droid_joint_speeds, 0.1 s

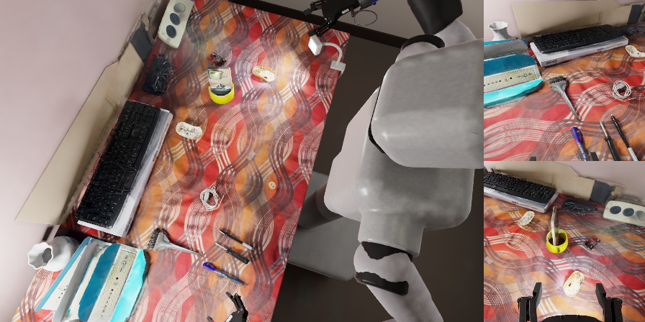R joints -54 29 79 -127 33 42 69, 258 -415 301, 75 34 -57, 41 -91 -1, 70. L joints 45 16 -58 -118 -12 26 -70, 251 426 156, 74 -31 -60, -37 -93 3, 70. Camera 239 279 1025, 10 -28 -95, -95 -32 0

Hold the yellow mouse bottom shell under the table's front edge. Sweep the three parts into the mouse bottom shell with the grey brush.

[0.06, -0.11, -0.19, -0.13, -0.05, 0.05, -0.27, 0.56, -0.05, 0.01, 0.14, -0.12, 0.11, 0.23, 0.18, 0.20]
